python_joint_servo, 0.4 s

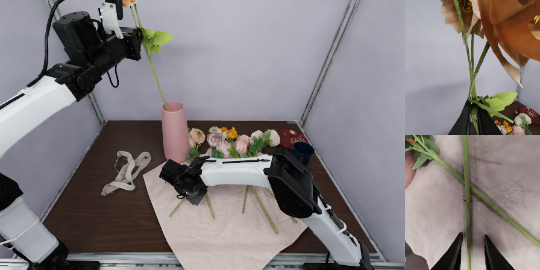R joints 66 136 109 -48 21 98, 266 44 21, 43 7 -90, -50 -81 -30, 34. L joints -25 95 106 0 -1 3, 457 184 539, 89 -41 20, -41 -91 -4, 9. Camera -157 0 667, 77 0 -64, 0 -100 1
right.servo_j([1.148, 2.377, 1.895, -0.830, 0.368, 1.713])
right.gripper.move(0.034)
left.servo_j([-0.439, 1.654, 1.850, 0.000, -0.013, 0.044])
left.gripper.move(0.009)

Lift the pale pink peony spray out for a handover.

right.servo_j([1.143, 2.407, 1.901, -0.774, 0.389, 1.713])
left.servo_j([-0.505, 1.661, 1.689, 0.121, -0.048, 0.087])
left.gripper.move(0.000)
